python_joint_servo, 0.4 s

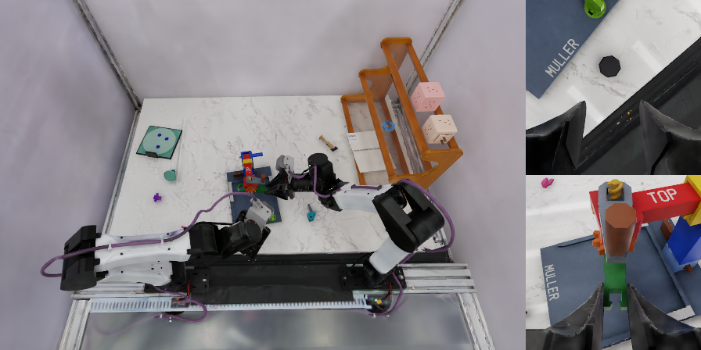R joints 33 94 39 34 -46 -16, 268 14 110, 14 96 -24, 99 -14 0, 20. L joints -77 61 37 -28 -23 -28, 107 61 99, 50 -47 -72, -66 -75 3, 48. Camera -167 28 953, 50 0 -87, -1 -100 -1
right.servo_j([0.574, 1.649, 0.675, 0.593, -0.802, -0.287])
right.gripper.move(0.020)
left.servo_j([-1.346, 1.057, 0.647, -0.485, -0.401, -0.491])
left.gripper.move(0.048)

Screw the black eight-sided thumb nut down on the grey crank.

right.gripper.move(0.000)
left.servo_j([-1.399, 1.174, 0.605, -0.403, -0.554, -0.649])
